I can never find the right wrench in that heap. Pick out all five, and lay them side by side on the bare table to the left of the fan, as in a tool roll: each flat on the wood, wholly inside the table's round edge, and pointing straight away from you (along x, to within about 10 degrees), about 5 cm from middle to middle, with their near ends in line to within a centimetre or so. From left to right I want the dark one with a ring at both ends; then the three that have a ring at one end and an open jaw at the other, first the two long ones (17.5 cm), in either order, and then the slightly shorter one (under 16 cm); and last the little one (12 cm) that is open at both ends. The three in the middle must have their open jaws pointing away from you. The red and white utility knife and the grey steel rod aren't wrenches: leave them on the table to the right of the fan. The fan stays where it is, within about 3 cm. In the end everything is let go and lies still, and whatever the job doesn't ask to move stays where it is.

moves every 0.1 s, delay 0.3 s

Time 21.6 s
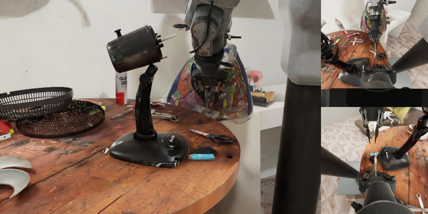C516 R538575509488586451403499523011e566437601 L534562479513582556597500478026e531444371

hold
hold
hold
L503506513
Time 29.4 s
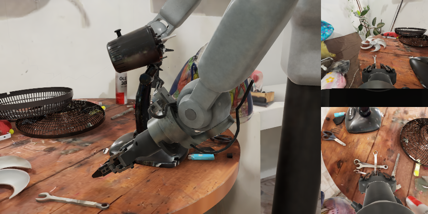C516 R490593575495597474402501521014e556450596 L465583416425560527535500594024e550464354

R544469467496501501490e545480523 L545474535499524497500
R546479459494500502490 L542473535499524498500
R551492455495500500490 L543477537497525497500
R550499455496501500490 L545481538496525497500
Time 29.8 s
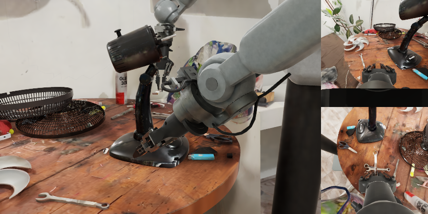C516 R500573567494596473402500521014e568435602 L487576426444567549566500575024e579470344

R548503450495500500490e521510515 L544482543496527498500
R544505447494500500490e515516514 L544485544495527498500
R537505442493500501490 L541488546494527498500
R535507439494500501490 L540489548495526499500
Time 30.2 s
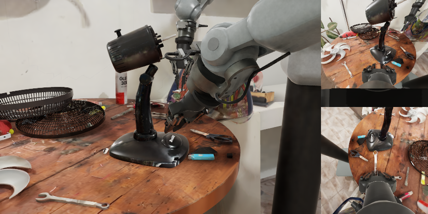C516 R519571549492594468402500522014e579433607 L506567441468571562589500546024e586472344

R529508442494500500490 L535492545495524500500
R526508445494499499490 L532495542495522499500
R518508454496499500490 L525497536495519500500
R515507458497499500490 L520498531496516501500
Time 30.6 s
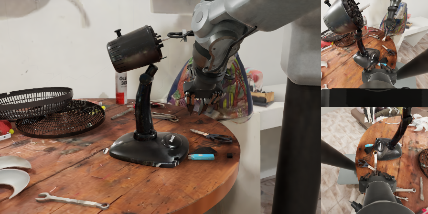C516 R532573527489591461403499523014e580439610 L522562460494577563600500510024e567465347

R511506467497499500490 L515499525497512500500
R510504473497499499490e485514494 L512500520498510500500
R505502486 L505501510499505500500
R502501495 L500501502
